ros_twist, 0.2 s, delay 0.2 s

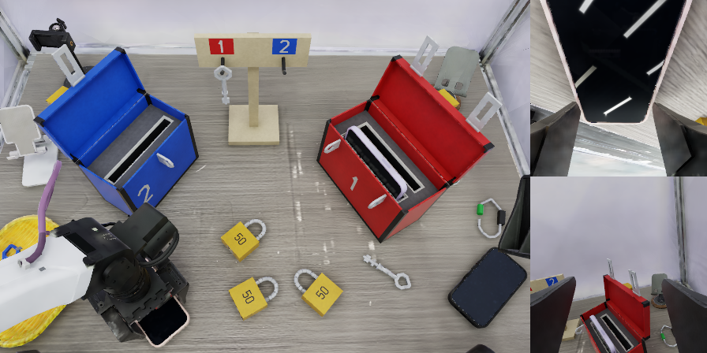R 172 -315 377, 89 -12 44, -2 -97 -22, 87. L 125 166 21, -1 0 -100, 66 -75 0, 75. Camera 5 0 720, 48 -2 -88, -1 -100 2

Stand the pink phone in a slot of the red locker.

right_twist: {linear: {x: 0.000, y: 0.000, z: 0.000}, angular: {x: 0.00, y: 0.00, z: 0.00}}
right_gripper: {position: 0.087}
left_twist: {linear: {x: 0.000, y: 0.000, z: -0.013}, angular: {x: 0.00, y: 0.00, z: 0.00}}
left_gripper: {position: 0.086}
